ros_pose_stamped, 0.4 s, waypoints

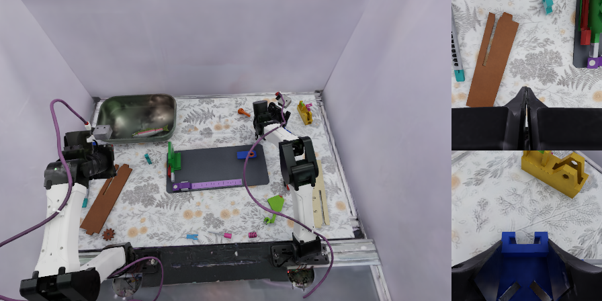R 572 -317 50, 60 -70 -39, -73 -68 10, 52. L 270 326 225, 56 1 -83, 2 -100 0, 0. Camera -81 -27 966, 48 -3 -88, -4 -100 1
right_pose: {position: {x: 0.5715, y: -0.3173, z: 0.0502}, orientation: {x: 0.776, y: -0.305, z: 0.488, w: 0.258}}
right_gripper: {position: 0.0521}
left_pose: {position: {x: 0.2697, y: 0.3263, z: 0.2255}, orientation: {x: -0.955, y: -0.008, z: -0.295, w: 0.001}}
left_gripper: {position: 0.0000}

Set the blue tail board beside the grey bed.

right_pose: {position: {x: 0.5181, y: -0.2952, z: 0.0865}, orientation: {x: 0.848, y: -0.331, z: 0.371, w: 0.183}}
right_gripper: {position: 0.0112}
left_pose: {position: {x: 0.2697, y: 0.3263, z: 0.2254}, orientation: {x: -0.955, y: -0.008, z: -0.295, w: 0.001}}
